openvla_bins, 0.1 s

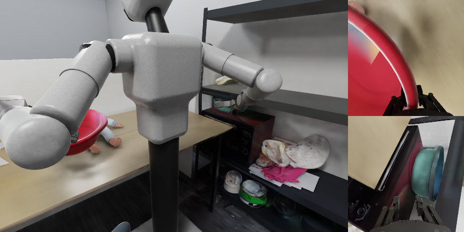R 375 -42 1243, -3 16 99, -1 -99 16, 30. L -477 140 757, -4 57 82, 4 82 -57, 19. Camera 535, 0 -94 -33

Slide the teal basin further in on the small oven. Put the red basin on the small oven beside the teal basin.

119 123 130 123 120 125 245 132 118 146 137 142 133 0
